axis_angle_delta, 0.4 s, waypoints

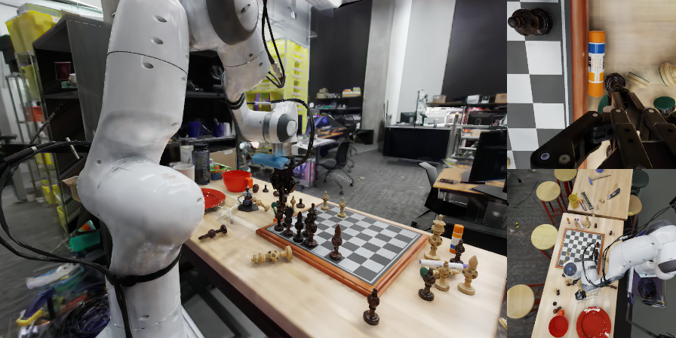R 541 177 67, 0 0 -100, 0 100 0, 9. Camera -97 -389 391, 64 73 -24, 75 -66 0

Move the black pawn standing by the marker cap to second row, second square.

position: 0.0 0.0 5.2; rotation: -0.06 1.00 0.00 0.3; gripper: 0.0
